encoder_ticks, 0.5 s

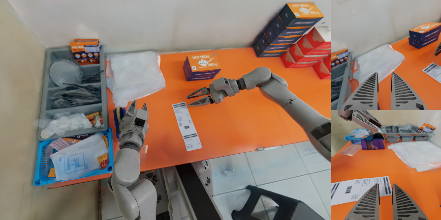R joints -45 -41 -33 -69 14 1 69, 391 -103 61, 13 80 -58, 99 -15 1, 35. L joints 93 0 0 -138 37 42 -43, 390 165 153, 82 -26 -51, -44 -85 -28, 36. Base. Camera 103 181 774, 35 -18 -92, -27 -96 9
1539,1578,1676,1265,2211,2058,2829,35,3109,2052,2053,480,2468,2526,1554,36,0,0,2048

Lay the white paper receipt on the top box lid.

1577,1633,1600,1342,2214,2089,2781,36,3240,1940,1876,442,2246,2481,1606,36,0,0,2048
